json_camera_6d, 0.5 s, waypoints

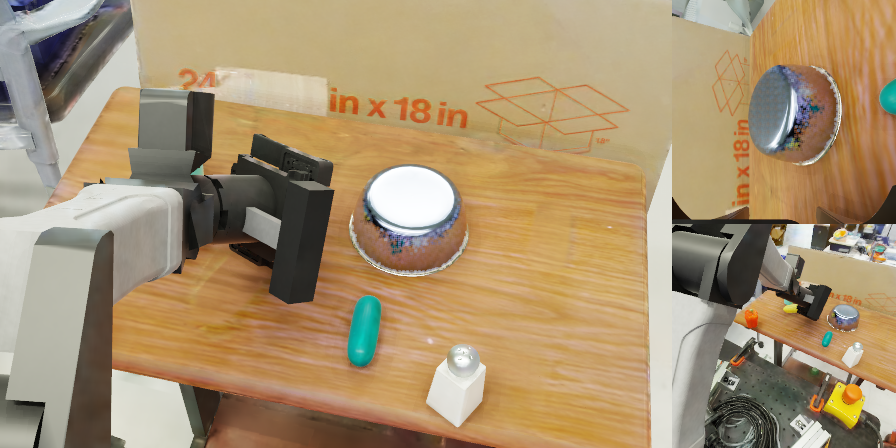R -31 -30 801, 73 -3 68, -19 95 25, 58. Camera 639, 0 -64 -77
{"arm": {"position": [-0.031, -0.030, 0.801], "rotation": [0.653, 0.309, -0.691, -0.187, 0.950, 0.248], "gripper": 0.058}}

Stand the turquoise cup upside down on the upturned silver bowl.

{"arm": {"position": [-0.029, -0.040, 0.785], "rotation": [0.643, 0.308, -0.701, -0.180, 0.951, 0.253], "gripper": 0.058}}
